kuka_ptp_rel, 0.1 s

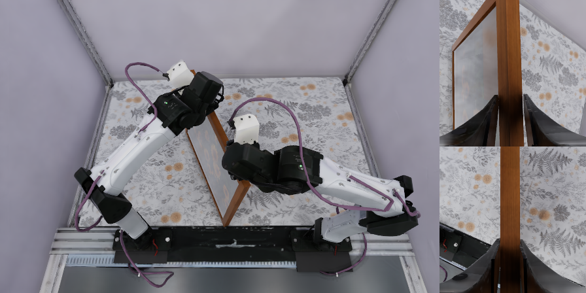R joints 77 82 98 -66 38 45, 152 -4 327, 70 37 -61, 37 -92 -14, 20. L joints -45 92 107 -58 -38 -62, 345 81 333, 83 5 -56, 34 -84 43, 28. Camera -158 19 959, 49 2 -87, 1 -100 -2

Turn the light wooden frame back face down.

R: PTP_REL {A1 0.16, A2 1.38, A3 2.52, A4 -2.43, A5 0.94, A6 0.14}
R: GRIP(0.0)
L: PTP_REL {A1 0.29, A2 -0.30, A3 -0.37, A4 1.71, A5 1.21, A6 0.02}
L: GRIP(22.9)
